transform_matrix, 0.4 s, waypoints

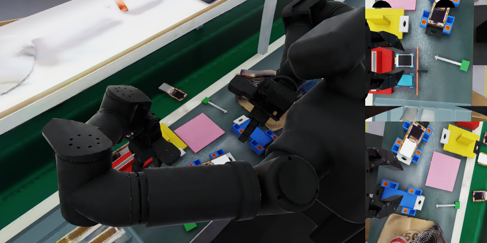R 224 -74 94, 22 -4 -98, 17 -98 8, 70. L 354 256 62, 3 0 -100, -1 100 0, 53. Camera -56 497 862, 47 -44 -77, -69 -73 0
right matrix: 0.962 0.169 0.216 0.224 0.182 -0.982 -0.042 -0.074 0.205 0.080 -0.976 0.094; gripper: 0.070
left matrix: -1.000 -0.015 0.027 0.354 -0.015 1.000 0.000 0.256 -0.027 0.000 -1.000 0.062; gripper: 0.053

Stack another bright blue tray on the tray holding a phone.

right matrix: 0.975 -0.127 0.184 0.221 -0.126 -0.992 -0.022 -0.135 0.185 -0.002 -0.983 0.076
left matrix: -1.000 -0.014 0.028 0.354 -0.014 1.000 -0.002 0.256 -0.028 -0.002 -1.000 0.062
